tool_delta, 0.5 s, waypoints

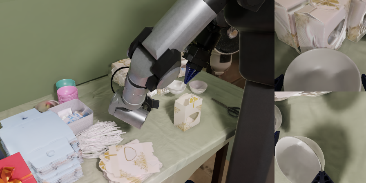R 200 608 1108, -46 86 -21, 78 51 37, 2. L 14 665 1064, 17 35 92, 98 0 -18, 97. Camera 707, 0 51 86, 100 0 0

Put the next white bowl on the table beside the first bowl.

R500550529499500501498 L542495473504494496499
